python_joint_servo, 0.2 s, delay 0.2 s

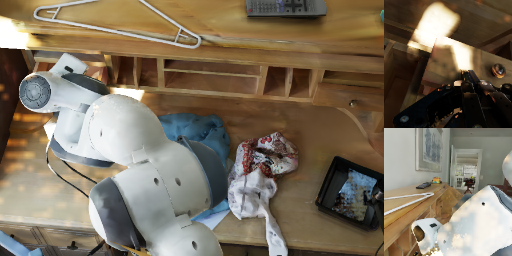R joints 34 23 10 -106 -57 152 59, 570 483 229, 61 9 -79, -42 88 -22, 0. Camera -188 -26 1352, 54 14 -83, 26 -97 0
arm.servo_j([0.588, 0.398, 0.171, -1.856, -0.988, 2.651, 1.028])
arm.gripper.move(0.000)

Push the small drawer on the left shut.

arm.servo_j([0.563, 0.530, 0.187, -1.676, -0.915, 2.617, 0.894])
